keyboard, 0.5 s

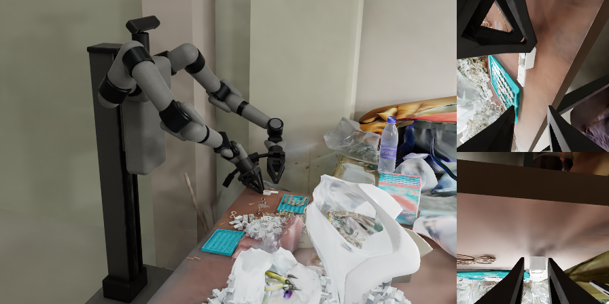R 119 802 1791, 55 82 -14, 26 -1 97, 21. L 180 780 1841, -3 58 -81, 2 82 58, 30. Camera 819, 0 34 94, 100 0 0

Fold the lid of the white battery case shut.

R> d1 x10 L> d3 r1 x1
